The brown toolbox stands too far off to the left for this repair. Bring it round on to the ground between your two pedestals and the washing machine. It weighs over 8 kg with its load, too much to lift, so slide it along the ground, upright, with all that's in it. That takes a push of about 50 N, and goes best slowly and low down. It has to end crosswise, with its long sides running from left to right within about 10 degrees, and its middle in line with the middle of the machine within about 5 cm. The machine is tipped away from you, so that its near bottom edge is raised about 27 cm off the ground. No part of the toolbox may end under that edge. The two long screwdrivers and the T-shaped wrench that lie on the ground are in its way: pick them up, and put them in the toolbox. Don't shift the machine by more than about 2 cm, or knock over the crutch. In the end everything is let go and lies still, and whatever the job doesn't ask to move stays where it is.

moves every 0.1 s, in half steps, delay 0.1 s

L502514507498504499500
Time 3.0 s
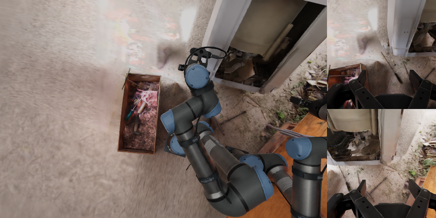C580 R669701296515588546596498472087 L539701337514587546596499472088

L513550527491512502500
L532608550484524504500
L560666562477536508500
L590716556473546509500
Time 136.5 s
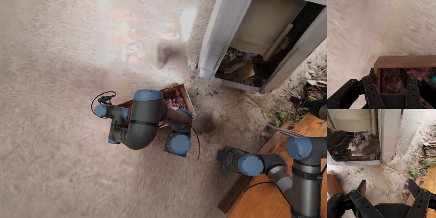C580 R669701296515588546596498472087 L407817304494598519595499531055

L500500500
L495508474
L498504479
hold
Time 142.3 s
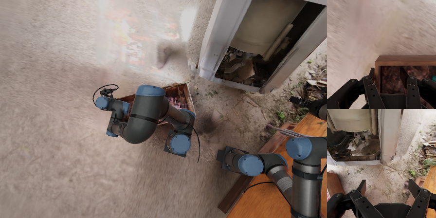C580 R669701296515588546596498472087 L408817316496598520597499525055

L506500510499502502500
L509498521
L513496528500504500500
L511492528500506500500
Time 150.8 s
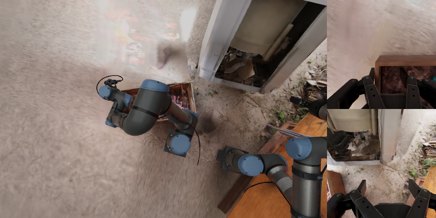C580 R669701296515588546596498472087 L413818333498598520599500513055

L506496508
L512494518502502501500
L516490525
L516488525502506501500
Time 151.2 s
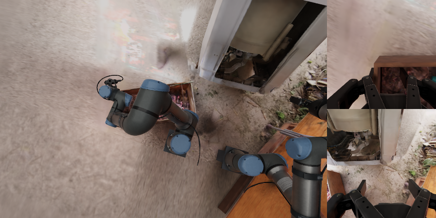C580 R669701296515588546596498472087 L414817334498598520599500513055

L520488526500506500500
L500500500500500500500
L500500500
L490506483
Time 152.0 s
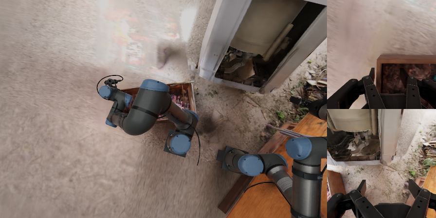C580 R669701296515588546596498472087 L413818334497598520599500513055

L507492519
L515490527500506500500
L516488525
L518488524499508502500
L500500500500500500500
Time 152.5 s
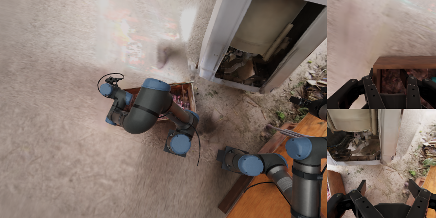C580 R669701296515588546596498472087 L415817337498598520599500511055

L500500500
L494500492
L494500490
L493500494
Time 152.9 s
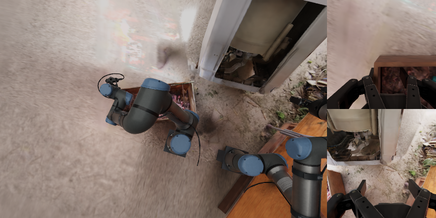C580 R669701296515588546596498472087 L415818336498598520599500511055

L502494507
L508490517
L514488525502502499500
L516486525502504501500
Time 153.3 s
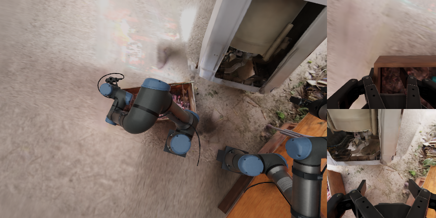C580 R669701296515588546596498472087 L415817338498598520599500511055

L520488524502506501500
L500500500500500500500
L500500500
hold
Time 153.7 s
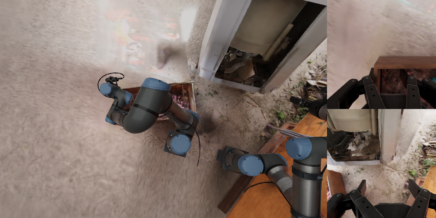C580 R669701296515588546596498472087 L415818338498598520599499511055

L497504495
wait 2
L506494508
L513488514501502498500
L519484522501504498500
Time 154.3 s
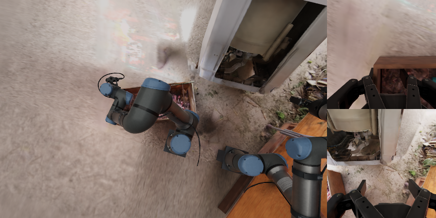C580 R669701296515588546596498472087 L415817338498598520599500511055

L500500500500500500500
L500500500
hold
L497506497
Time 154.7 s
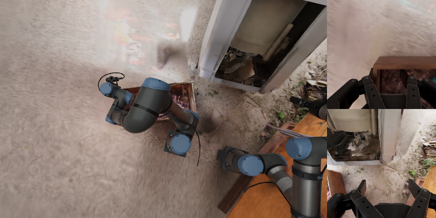C580 R669701296515588546596498472087 L415818338498598520599500511055

hold
L505492505
L510484509
L516482517500502500500
L519484520500506500500
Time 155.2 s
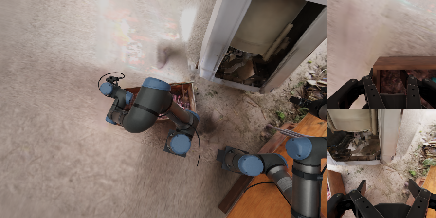C580 R669701296515588546596498472087 L415818338498598520599500511055

L500500500500500500500
L500500500
L494502490
L496500493
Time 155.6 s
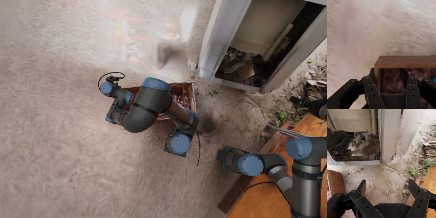C580 R669701296515588546596498472087 L415818339498598520599500510055

L495500495
L506494508500502500500
L512490516
L519486522500506500500
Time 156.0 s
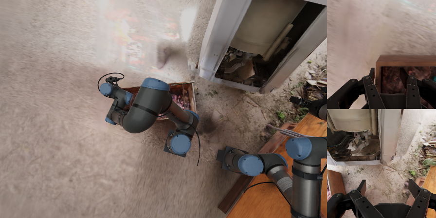C580 R669701296515588546596498472087 L415818338498598520599500510055

L518486524
L524486527502508501500
L500500500500500500500
L500500500
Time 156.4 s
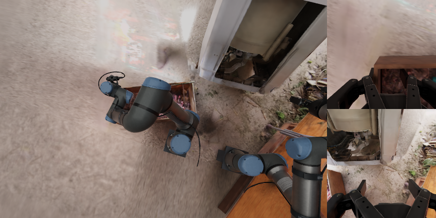C580 R669701296515588546596498472087 L417817341498598520600500508055

L486514482
L496504499
hold
hold
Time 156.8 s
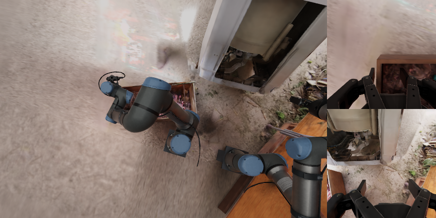C580 R669701296515588546596498472087 L416818340498598520600500509055

L504496509
L509492519502502499500
L518490526
L520488526502504499500
L522488525500506500500
L500500500500500500500
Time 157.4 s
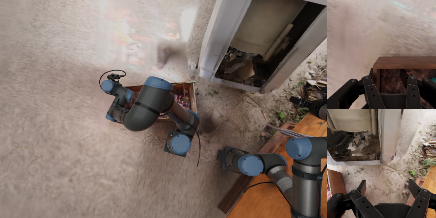C580 R669701296515588546596498472087 L418817343499598520600499508055

L500500500
L491510487
L494504490
hold
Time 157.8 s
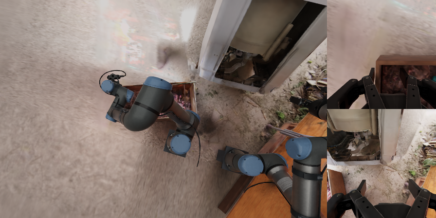C580 R669701296515588546596498472087 L417817342499598520600500508055

L508498508501502498500
L514496516501506498500
L521492522501506498500
L521490522500506500500
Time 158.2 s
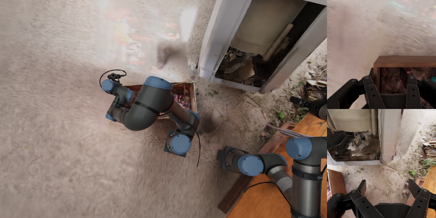C580 R669701296515588546596498472087 L418817344500598520600499506055

L529488524500506500500
L500500500500500500500
L500500500
L490508491
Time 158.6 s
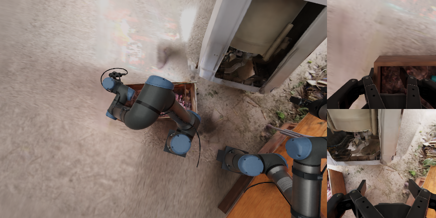C580 R669701296515588546596498472087 L420817346499598520600500504055

L494504492
hold
L508496508500502500500
L514492516500504500500
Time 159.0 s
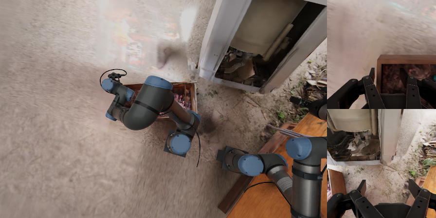C580 R669701296515588546596498472087 L419818345499598520600499505054

L521490520500506500500
L521488520
L528488520500506500500
L500500500500500500500
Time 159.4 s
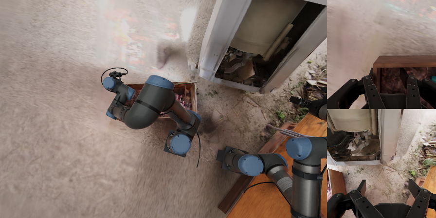C580 R669701296515588546596498472087 L420817347500598520600500503055

L500500500
L497498495
L497498495
L495500495
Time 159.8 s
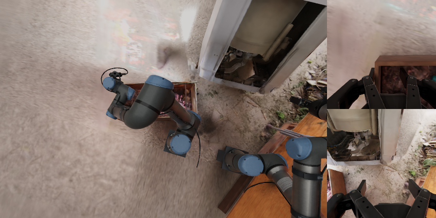C580 R669701296515588546596498472087 L420817347499598520600500504054

hold
L509498507
L517496515500502500500
L524492519500504500500
L524490519500506500500
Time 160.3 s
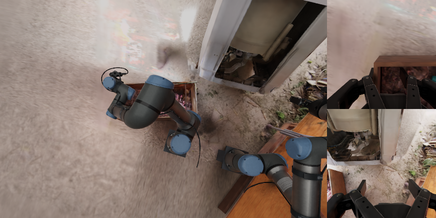C580 R669701296515588546596498472087 L420817347500598520600500503054

L530488521502506499500
L500500500500500500500
L500500500
L480512484
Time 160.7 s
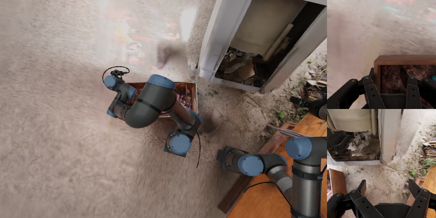C580 R669701296515588546596498472087 L422817349500598520600500501055

L488504491
L493502496
L509496507
L517492515502502501500
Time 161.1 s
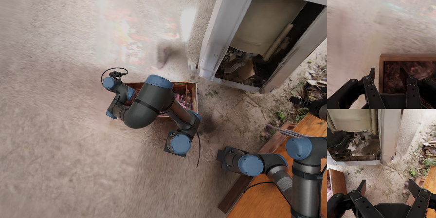C580 R669701296515588546596498472087 L420818347500598520600500503054

L526490520502504499500
L526488520
L526488518500506500500
L532488519
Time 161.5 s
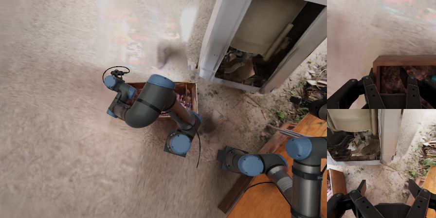C580 R669701296515588546596498472087 L422817350500598521600500501055

L500500500500500500500
L500500500
L492504492
L495498496
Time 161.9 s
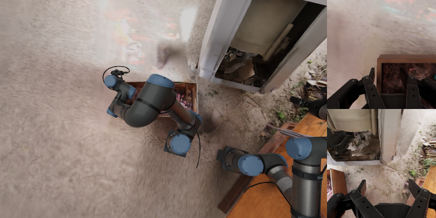C580 R669701296515588546596498472087 L423818350500598520600500501054

L493500496
hold
L509498507499502502500
L517496515499504502500
L526494520
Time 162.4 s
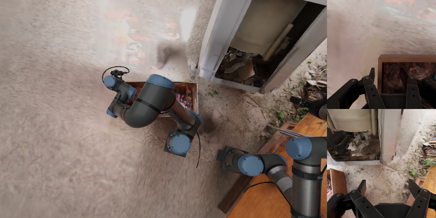C580 R669701296515588546596498472087 L423817350500598521600500500054

L526490518500504500500
L527488514500504500500
L500500500500500500500
L500500500
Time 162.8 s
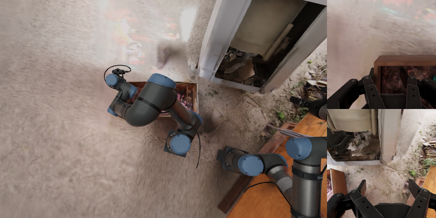C580 R669701296515588546596498472087 L424817352499598520600501500055

hold
hold
hold
L507494504501500498500
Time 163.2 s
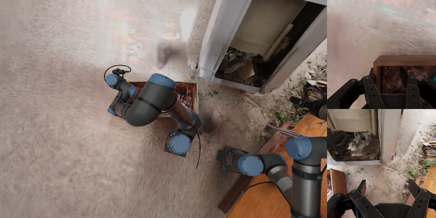C580 R669701296515588546596498472087 L424817352499598520600501499055

L516488511501502498500
L525486513501504498500
L500500500500500500500
L500500500
L479518494
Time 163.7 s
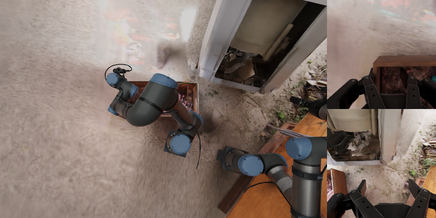C580 R669701296515588546596498472087 L426816353500598521600501498055

L487508494
hold
L510494503
L519488505501502498500
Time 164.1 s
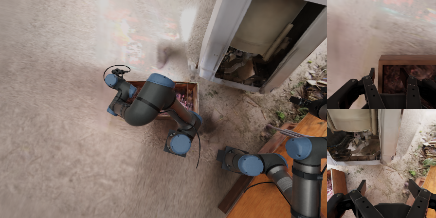C580 R669701296515588546596498472087 L423818352500598520600500500055

L529486508
L530488510501506498500
L530490512
L500500500500500500500
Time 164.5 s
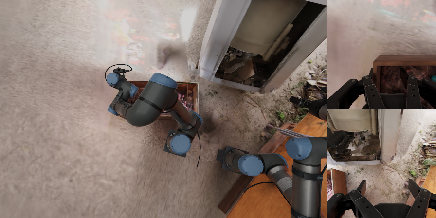C580 R669701296515588546596498472087 L426817353500598520600500499055

L500500500
L467516493
L479504492
L492502498
